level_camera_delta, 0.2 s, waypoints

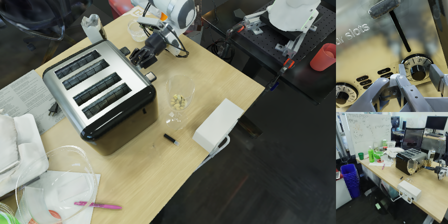R -138 579 477, -67 19 -72, -60 43 68, 40. Camera 632, 1 89 46, 100 -1 0

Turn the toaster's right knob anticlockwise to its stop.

R500500500501500501460
